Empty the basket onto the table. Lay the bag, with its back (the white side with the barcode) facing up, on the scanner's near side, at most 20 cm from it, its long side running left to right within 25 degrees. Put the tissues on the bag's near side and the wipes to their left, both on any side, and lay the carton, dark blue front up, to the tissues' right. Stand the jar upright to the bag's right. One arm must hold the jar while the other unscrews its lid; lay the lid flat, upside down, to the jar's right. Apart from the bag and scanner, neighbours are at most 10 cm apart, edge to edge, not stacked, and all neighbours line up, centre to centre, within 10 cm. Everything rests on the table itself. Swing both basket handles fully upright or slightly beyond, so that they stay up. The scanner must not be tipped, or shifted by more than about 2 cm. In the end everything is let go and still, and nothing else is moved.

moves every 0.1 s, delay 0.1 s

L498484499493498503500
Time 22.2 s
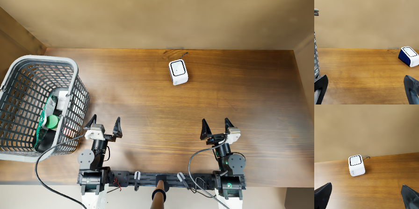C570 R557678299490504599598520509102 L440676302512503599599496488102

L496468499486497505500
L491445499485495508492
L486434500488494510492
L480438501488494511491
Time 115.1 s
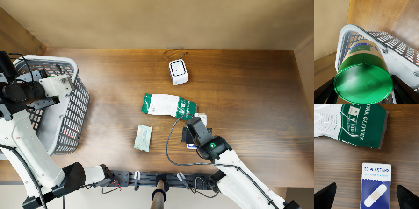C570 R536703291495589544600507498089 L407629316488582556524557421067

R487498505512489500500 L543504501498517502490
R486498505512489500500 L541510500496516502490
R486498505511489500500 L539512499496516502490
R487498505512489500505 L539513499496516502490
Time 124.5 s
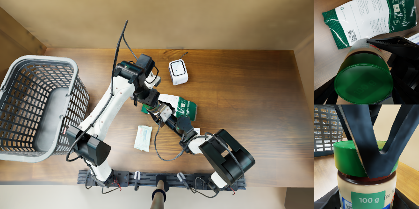C570 R488689320427509568567486573065 L485678318524597498590477462067

R499494501 L499501503482422501490
R499494501 L498502503482422501490
R498495500 L498502503482422501490
R498495500 L497503503482422501490
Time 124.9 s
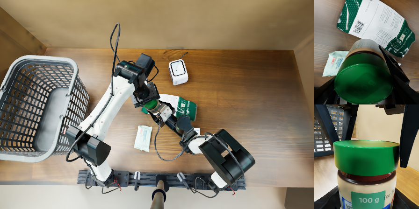C570 R488689320427509568567486573065 L486677317524597499590478536067

R499495501 L497503502481422501490
R499496501 L497504502481421501490
R499496501 L496499502486442501490
R499497501 L494494502491464502490
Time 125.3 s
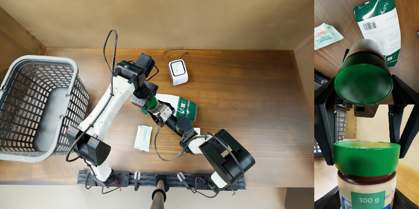C570 R488689320427508567566486574065 L487677317524597499543490590067

R500497502 L493489502496481502490
R500497502 L492488502498489501490
R500497502 L492489502498493501490
R500498501 L493488504499495501490
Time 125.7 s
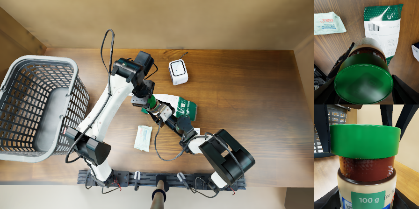C570 R488688320427508568566486574065 L486672316522597499524496597067

L495493506501496501490
L497498506501497500490
L496502505500497501490
L496502505500497501490
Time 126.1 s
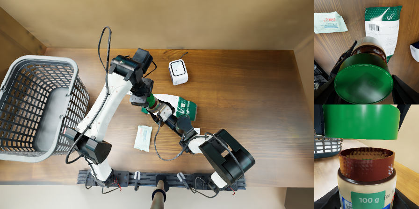C570 R488688320427507568567486573065 L486670316522597499523496597067

L496502505500497501490
L496502504500497501490
L497501504
L498501503
L499501502
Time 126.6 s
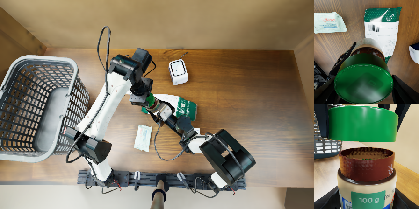C570 R488688320427507568567486573065 L485670317522597499521496598067

hold
hold
hold
R515505501
R529508502498501500490
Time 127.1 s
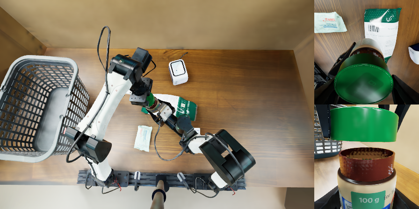C570 R488688320427507568567486573065 L485670317522597499521496598067

R541512502497501500490
R528510497497499500490
R526510495497498500490 L504499499499500495490
R530509494497497501490 L507497499497501490490
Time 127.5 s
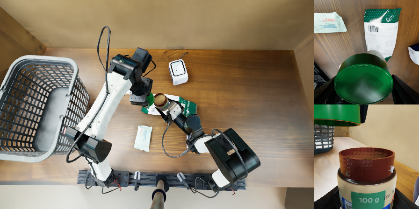C570 R500690323431509572570487570065 L485670317522598499520496598067

R540511496496499501490 L510495498496501485490
R526509494496498501490 L511496497497502487490
R523508492497496501490 L515496496497503485490
R528508492497496501490 L518496494495504483490
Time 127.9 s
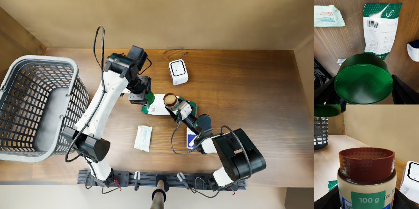C570 R511692324433510573573489568065 L486669318531595497518497598067

R538510494496498501490 L519494494495504481490
R524508492497497501490 L516495494496504485490
R523507491497496501490 L518496494496504484490
R527509492497496501490 L520496495495504483490
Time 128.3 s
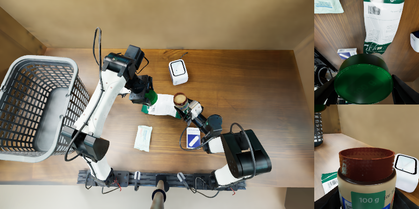C570 R523693325435511575575492566065 L489668318543590494518498598067

R537511493496497501490 L522496495494504481490
R522511491497496501490 L518497495495504485490
R520513489496495500490 L519498495495504484490
R525517490495495500490 L521497495495504482490
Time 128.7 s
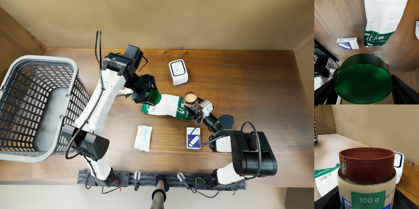C570 R534693325436510577576493564065 L493667318554583490519500598067

R535520492494497500490 L523496496494504480490
R521516492496496500490 L519497495495504484490
R519517493496495501490 L519496495495504484490
R525519496496495501490 L521495495494504483490
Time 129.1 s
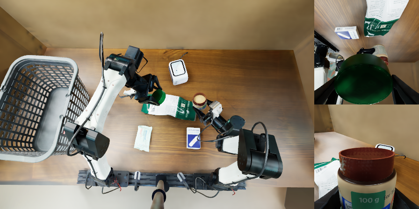C570 R545696325438512578578496563065 L498666318565575486520501598067

R535521498495497501490 L524495496494504480490
R521516497497496501490 L519496496494504484490
R518517495498495501490 L519495494493504484490
R521524495497496502490 L521493495494504482490
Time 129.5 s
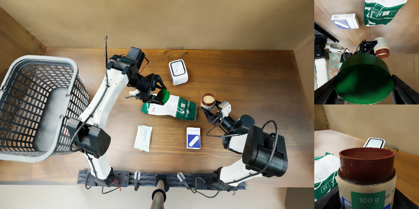C570 R556699325440514578579498561065 L503666318574565481522503598067

R528528496496498502490 L523492496494504480490
R518523496497497502490 L519493494494504484490
R507523494499496501490 L523493493492504481490
R500526494499495501490 L526492495492505478490
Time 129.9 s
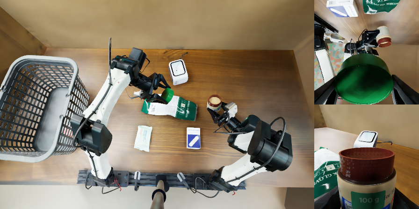C570 R566705326441516579580501559065 L507665320581554478524503597067

R498525493498496502490 L523492493491504480490
R498520494499496502490 L522492492490505481490
R497516495500496502490 L522490491490505482490
R497516494499497502490 L521490492491505482490
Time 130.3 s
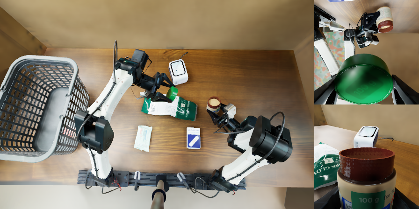C570 R566711326440517579580501560065 L512664321588539475526503596067

R497515493498497502490 L518492491490505484490
R497512493498497502490 L513492490491504488490
R497513494499497502490 L509493491493503491490
R496516494499497502490 L506494491494503494490
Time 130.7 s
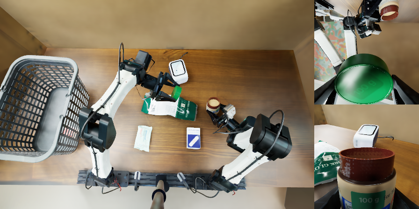C570 R566712326440516579580500561065 L516663321592528471528505596067

R496518493498497503490 L505495491495503495490
R496517493498497503490 L506495492496503495490
R496513493498497503490 L506495493497503495490
R496511493497497503490 L505496493498502496490
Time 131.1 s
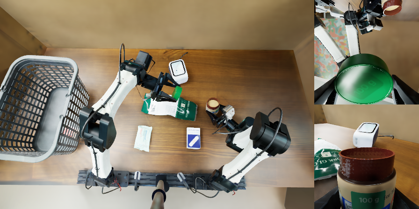C570 R566715326440516579580499561065 L516663320592526470529507595067

R496509493498497503490 L503498496499501498490
R496508493498497503490 L500500497
R496509492497497503490 L500498498
R496509492497497503490
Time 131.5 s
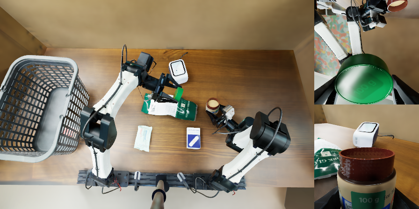C570 R566716326440516578579500561065 L517662319592523468531508595067

R497507494498498502490
R497505495 L499497500
R498503497 L499497500
R499501498 L499497500
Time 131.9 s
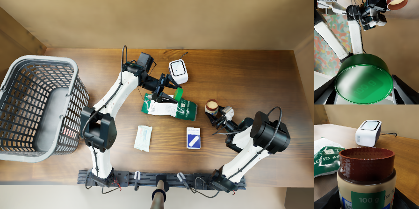C570 R566717324438516577578503562065 L517663319592523468531509595067

L499497500
L499497500
L499497500
R500501499500500500514 L499497500
R500501499500500500509 L500497500
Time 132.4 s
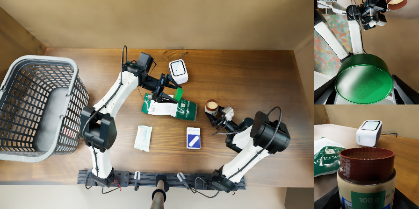C570 R565717324438516577578502563065 L517663319592523468531509595067

R499501499500500500507 L500497500
L500497500
hold
hold
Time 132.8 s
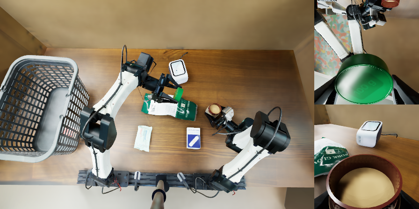C570 R565717324438516577578502563074 L517662319592523468531509595067

hold
R500500500499500500520
R500500500499500500520
R500500501499501500509
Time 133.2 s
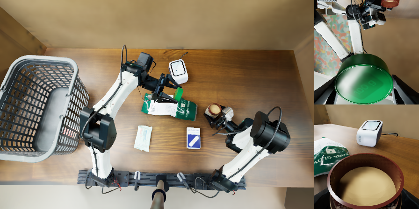C570 R565718324438516576578502563088 L517662319592523468531508595067

hold
hold
R501499502
R508490494
R515482485
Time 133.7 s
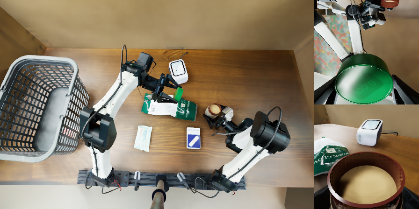C570 R565718323438517576578505562093 L517662319592523468531508595067

R521467481503500501500
R522456480506498501500
R513451485503497507500
R508445492503497511500
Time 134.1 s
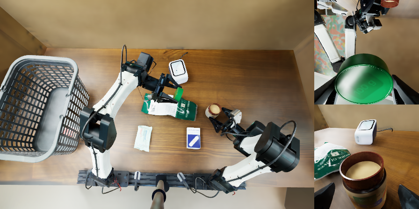C570 R572711317440519578580516558093 L517662319592523468531508595067

R501447497499496516500
R497451498492497521500
R492455499489497523500
R488457500487497524500
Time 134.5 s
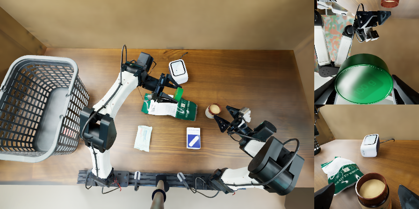C570 R572697315438512577577528558093 L517662319592523468531508595067

R481464498483496525500
R474470494480495527500
R470474493480495526500
R470476493478495527500
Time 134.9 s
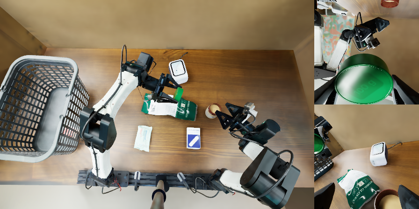C570 R567685315434507575568549555093 L517662319592523468531508595067

R469479493477495527500
R470480495477496526500
R469482495477497526500
R470482497477497525500
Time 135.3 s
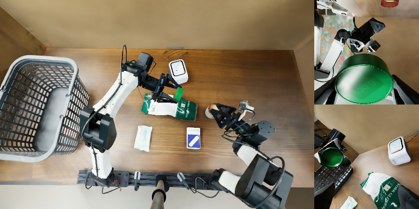C570 R557678313428503569550571549093 L517662319592523468531508595067

R470483498477498525500
R471483499477498525500
R472484499478499524500
R473484500479499524500
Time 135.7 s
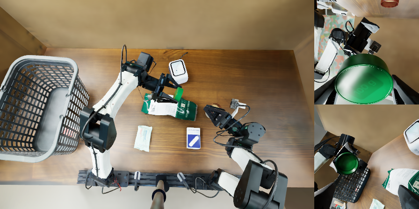C570 R545673312423498564528589536093 L517662319592523468531508595067

R473484501480499524500
R475485502480499523500
R485490503484501518500
R488490504487502516500
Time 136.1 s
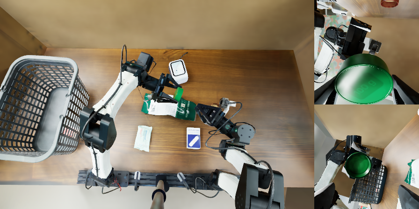C570 R536669311421493561507598520093 L517662319592523468531508595067

R487489504489501515500
R486490504489500514500
R491494505491501511500
R493495505492502509500
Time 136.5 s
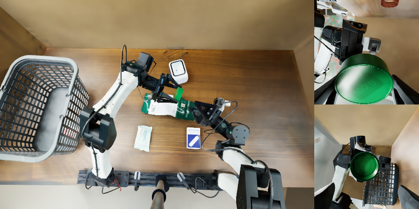C570 R531666311422488561493599510093 L517662319592523468531508595067

R494496505493501509500
R493496505493501508500
R493496505493500508500
R492496505493500508500
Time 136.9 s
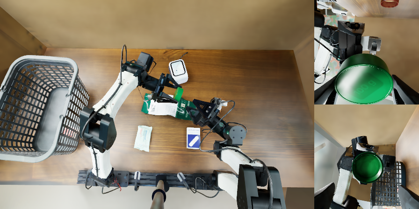C570 R528665312422486561485599504093 L517662319592523468531508595067

R493496505494500508500
R496496505496501506500
R499496505498501504500
R499496504
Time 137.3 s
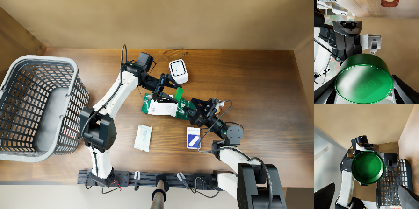C570 R526665312423485562479598498093 L517662319592523468531508595067

R499497504
R499497503
R499497503
R499496503
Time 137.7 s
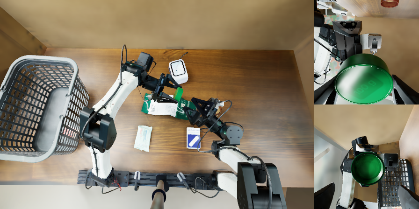C570 R526665312423484562477597497093 L517662319592523468531508595067

R499497502
R500497502
R500497502
R500497502
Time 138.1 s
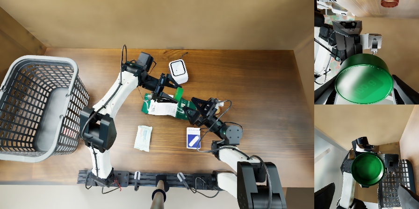C570 R526665313424484562477597497093 L517662319592523468531508595067

R500498501
hold
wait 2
R497502502
R494505505
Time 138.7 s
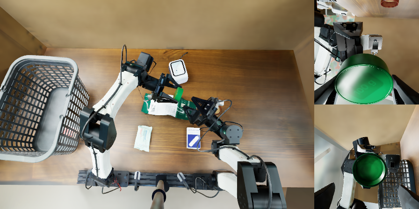C570 R526664313424483562477597498093 L517662319592523468531508595067

R490503508
R488500510
R488497512
R489499513
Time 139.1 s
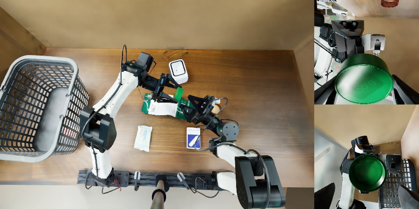C570 R522664315423482561476597498093 L517662319592523468531508595067

R493501510500503499500
R494501508500503499500
R494502508
R494502508
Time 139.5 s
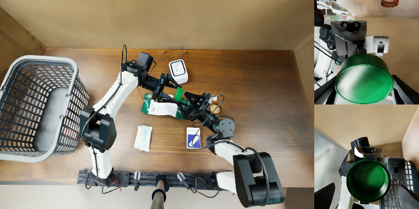C570 R519663318423482562476597498093 L517662319592523468531508595067

R495502508
R494502507
R494502507
R494502506
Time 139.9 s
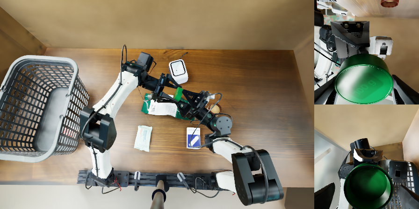C570 R517663320424482562476597498093 L517662319592523468531508595067

R497503504
R499503503
R500504502
R500504501
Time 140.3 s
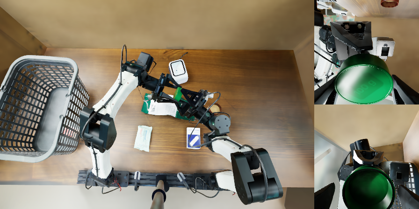C570 R516662321424482562476597498093 L517662319592523468531508595067

R500504501
R500504501
R500503501
hold
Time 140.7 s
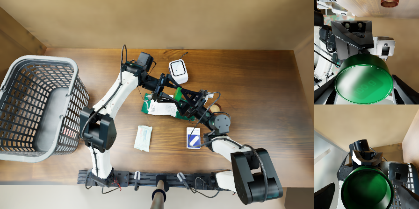C570 R516663322424483563476597498093 L517662319592523468531508595067

hold
hold
hold
R500500500500500500495
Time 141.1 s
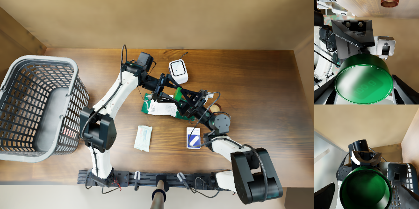C570 R516663322424483563477597498093 L517662319592523468531508595067

R500500500500500500495
R500500500500500500490
R500500500500500500490
R500500500500500500490
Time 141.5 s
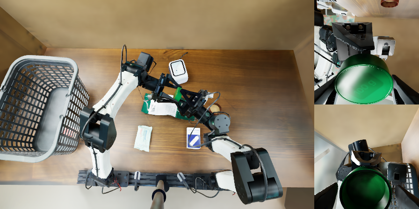C570 R516663322424483563477597498082 L517662319592523468531508595067

R500500500500500500490
R500500500500500500490
R500500500500500500490
R500500500500500500490
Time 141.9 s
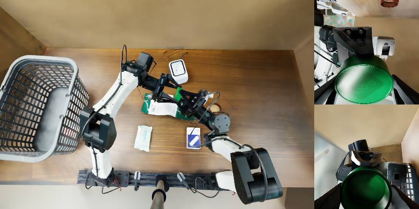C570 R516663322424483563477597498068 L517662319592523468531508595067

R500500500500500500490
R500500500500500500495
R500500500500500500495
R500500500500500500495
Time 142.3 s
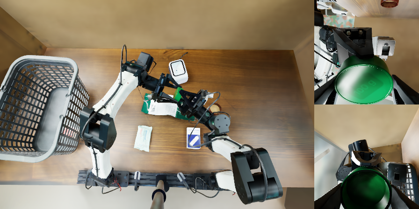C570 R516663322424483563477597498067 L517662319592523468531508595067

R500500500500500500505
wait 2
L499500500499501499523
L500500500500501499523
L500501501500500499519
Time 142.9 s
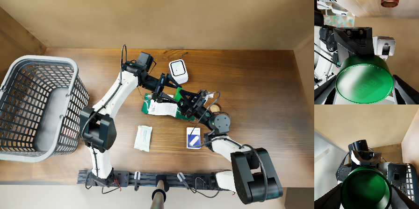C570 R516663322424483563477597498067 L517661319592523468531508595079

L500505501
L499506499
L499506498497500501500
L485502503
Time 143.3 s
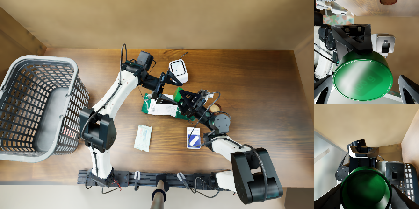C570 R516663322424483563477597498067 L517661319592523468531506595089

L471498508
L476498515506500498500
R510504497499501499500 L471499519517498500500
R517508492 L466498514518497506500
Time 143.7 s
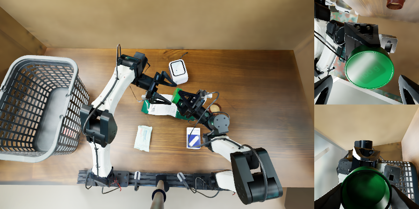C570 R515663321423483562477597498067 L511659319592523467530515594089

R517510489500500498500 L467498510515496509500
R519512488499498492500 L461495508517495513500
R523514490499497485500 L458491503518494516500
R520508490502496485500 L462491500516495515500
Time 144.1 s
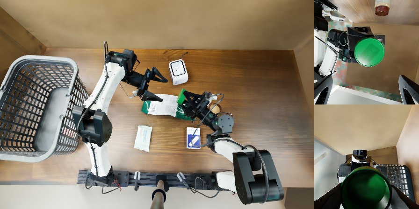C570 R522669322426491566481598492067 L501659323591532475525505597089

R519501489507494483500 L460494498514494516500
R521503491506493481500 L457500498512494518500
R519496493509493483500 L461503499510494517500
R518492494513492483500 L458501498512493517500
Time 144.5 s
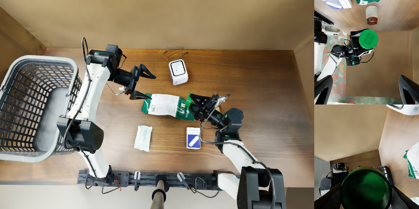C570 R531676321426511566497598481067 L489655323588546487518493598089

R521496495511492481500 L456500496512493518500
R520495496511492483500 L459500497511494517500
R521491498514492481500 L457500498512494518500
R524493498513491480500 L454501498512493519500
